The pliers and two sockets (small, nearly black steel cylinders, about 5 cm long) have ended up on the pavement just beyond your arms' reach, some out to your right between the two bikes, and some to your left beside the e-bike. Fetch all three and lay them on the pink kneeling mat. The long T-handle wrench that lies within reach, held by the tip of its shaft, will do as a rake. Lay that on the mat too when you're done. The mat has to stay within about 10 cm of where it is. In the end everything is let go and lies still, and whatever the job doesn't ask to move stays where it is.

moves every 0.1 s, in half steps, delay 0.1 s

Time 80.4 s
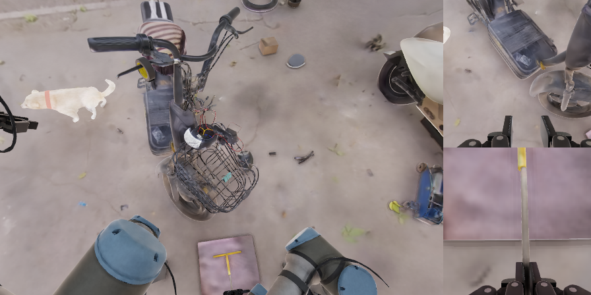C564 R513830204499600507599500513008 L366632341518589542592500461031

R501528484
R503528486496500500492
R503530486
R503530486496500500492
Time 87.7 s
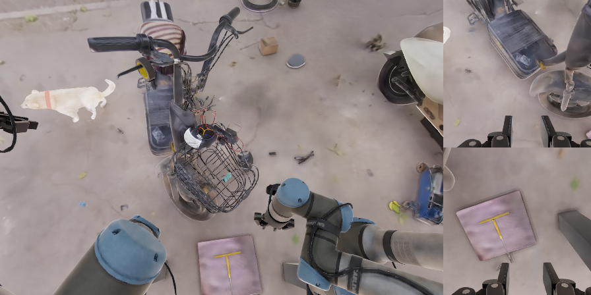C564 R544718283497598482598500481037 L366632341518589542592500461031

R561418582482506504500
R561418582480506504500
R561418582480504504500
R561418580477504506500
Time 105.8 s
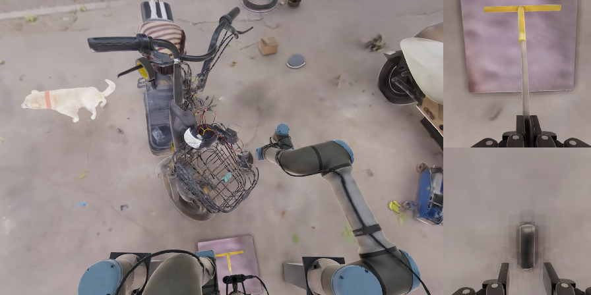C564 R586856421500600500510500400037 L512787217500600500599500511009

hold
L485482511496500500492
L472464522494498497492
L451434538488498497492
L440420545486498497492
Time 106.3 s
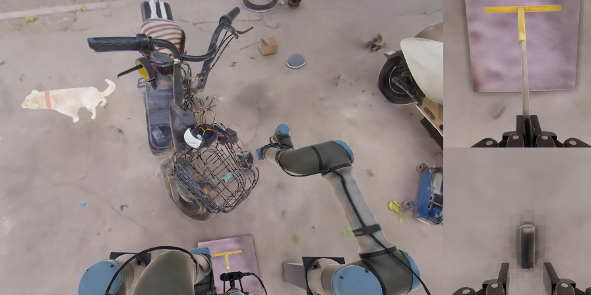C564 R586856421500600500510500400037 L508783220500600497599500511009

L431408552484500499492
L431410554484500499492
L431408556486500499492
L429410558486500497492
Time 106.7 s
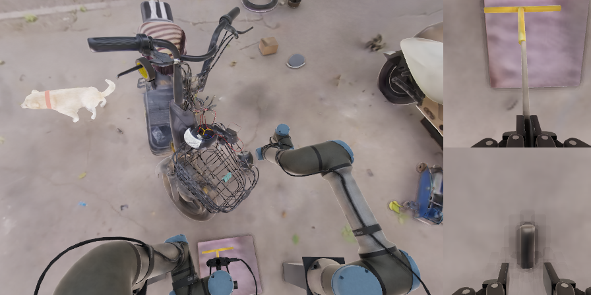C564 R586856421500600500510500400037 L494765230501599486599501511009

L427410558486502497492
L427412560486502497492
L427412560486502497492
L429414560488502497492
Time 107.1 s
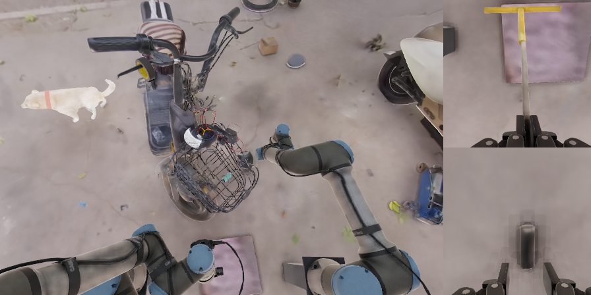C564 R586856421500600500510500400037 L481749241502597478599500510009

L427414560488502499492
L428414562488502499492
L426414566490502499492
L426416566490502497492
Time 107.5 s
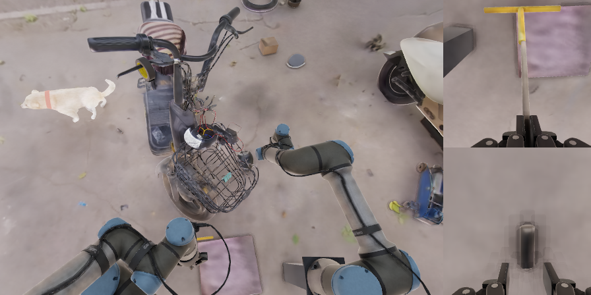C564 R586856421500600500510500400037 L469735250502596471600501509009

L424416564492502497492
L424416564492500497492
L424416566492500499492
L424418566492500499492
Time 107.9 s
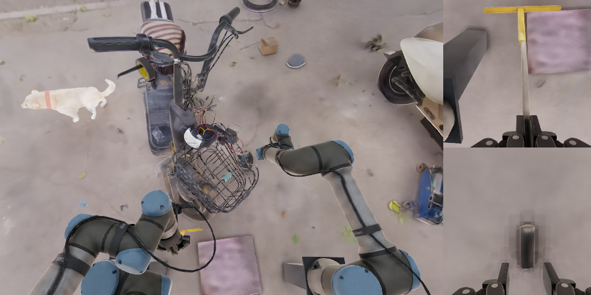C564 R586856421500600500510500400037 L455720262503594465600500508009

L422418566494500499492
L422420564494500499492
L420420565496498500492
L420420565494496499492
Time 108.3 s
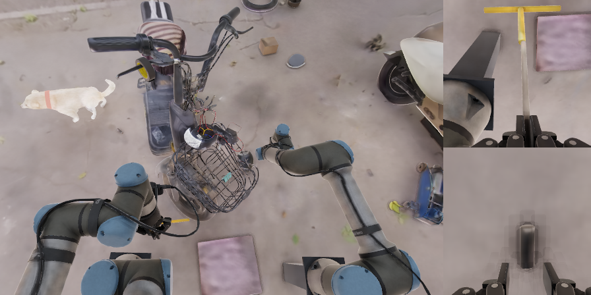C564 R586856421500600500510500400037 L441705273503592461600500509009

L420420563496496500492
L420420563496496500492
L420420563498494500492
L420420563498492500492
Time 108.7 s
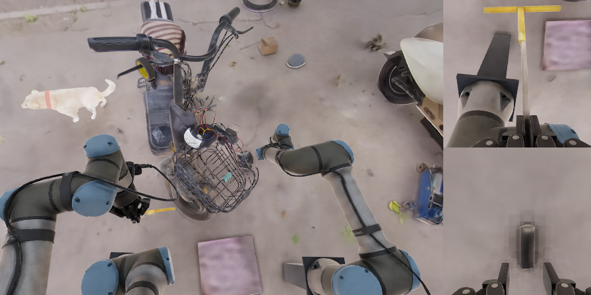C564 R586856421500600500510500400037 L426691285505591459599500511009

L420420561500490500492
L421422559500490500492
L434436548500492500492
L448450540500494500492
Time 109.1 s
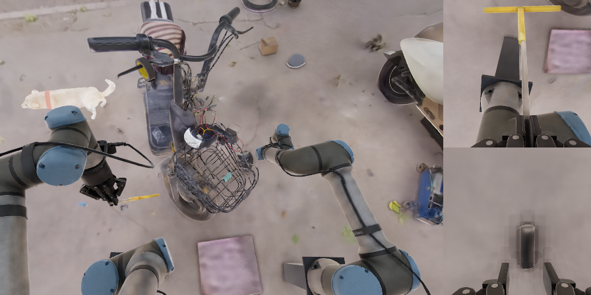C564 R586856421500600500510500400037 L412676296507591459599500517009

L472474522
L487488509
hold
hold
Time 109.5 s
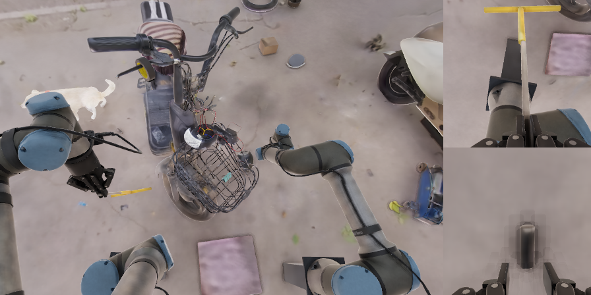C564 R586856421500600500510500400037 L407672300508591459598500519009

L497498506
L490498525
L475500552504498500492
L461502583508496501492
L447506608510496503492
L432512633510496503492
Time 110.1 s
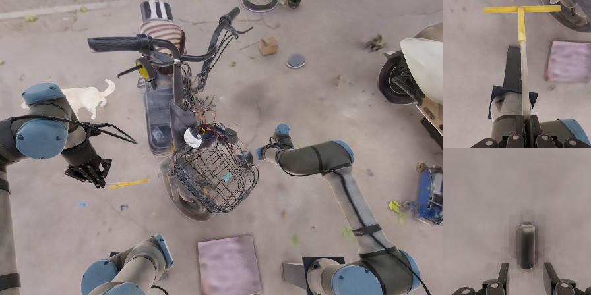C564 R586856421500600500510500400037 L402672310508592462598500520009

L419522654512494503492
L407534673514494503492
L398550688516494503492
L387568699516494505492
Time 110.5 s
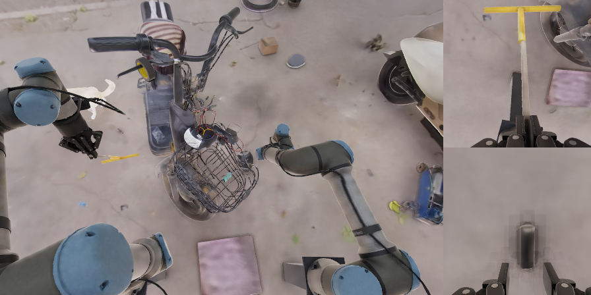C564 R586856421500600500510500400037 L387676339507595469597500523009

L378586706516492505492
L372606708516492505492
L370628706518492504492
L368648699518492506492
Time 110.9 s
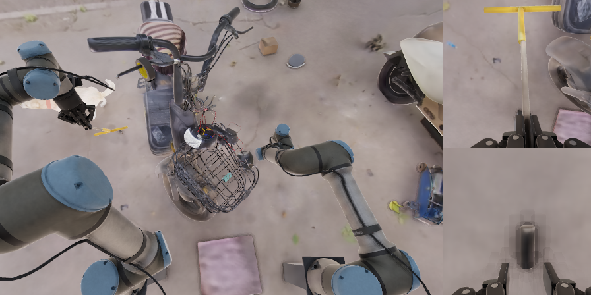C564 R586856421500600500510500400037 L361696381505598481596501528009

L369666689518492506492
L372682676518492506492
L380696658518492506492
L388704641518494506492
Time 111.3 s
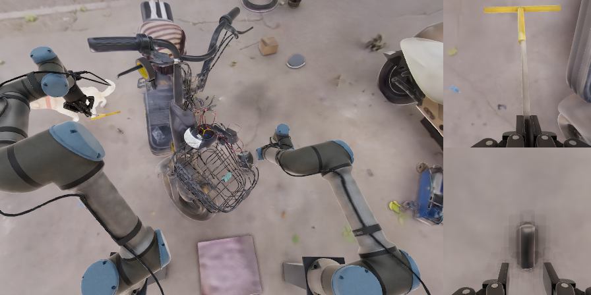C564 R586856421500600500510500400037 L341724410502600491595501532009

L397708622518494506492
L409708601516494505492
L421702582516494505492
L432692562514494503492
